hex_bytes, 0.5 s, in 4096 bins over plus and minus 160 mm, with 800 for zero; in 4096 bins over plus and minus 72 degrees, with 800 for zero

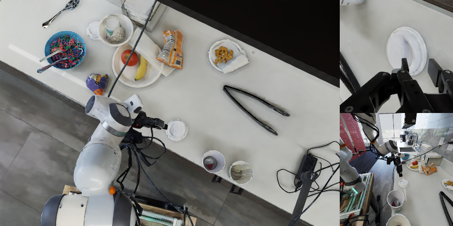R -25 1345 214, 71 69 -12, -68 72 12, 34. Camera 1392, 1 98 20, 100 -1 0

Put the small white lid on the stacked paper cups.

7FF7FD8058008008009E0
